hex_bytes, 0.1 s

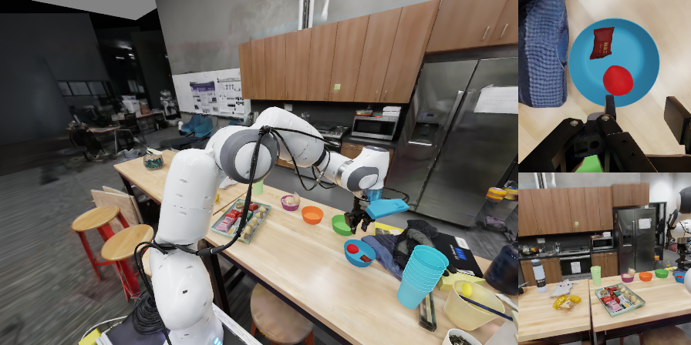R 372 543 538, 2 100 -2, -97 2 -24, 47. Camera 701, -2 44 90, 100 5 0

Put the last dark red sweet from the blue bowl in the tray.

8147EA8107FF8017F578D
